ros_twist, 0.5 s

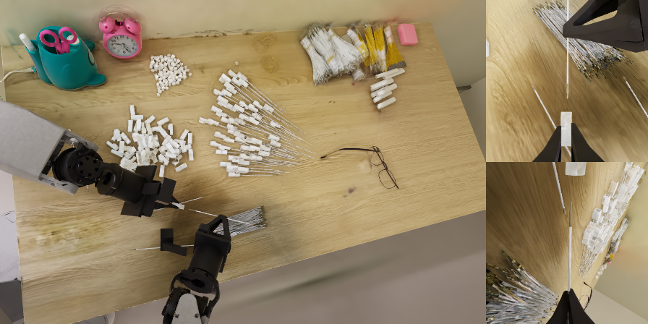R 558 -203 43, 79 35 -50, 35 43 83, 1. L 502 -109 32, 46 -67 -58, -82 -57 0, 8. Camera 407 -173 776, 35 5 -94, 72 -65 24

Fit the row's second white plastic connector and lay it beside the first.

right_twist: {linear: {x: -0.007, y: 0.007, z: 0.000}, angular: {x: 0.00, y: 0.00, z: 0.00}}
right_gripper: {position: 0.000}
left_twist: {linear: {x: 0.000, y: 0.000, z: 0.000}, angular: {x: 0.00, y: 0.00, z: 0.00}}
left_gripper: {position: 0.000}
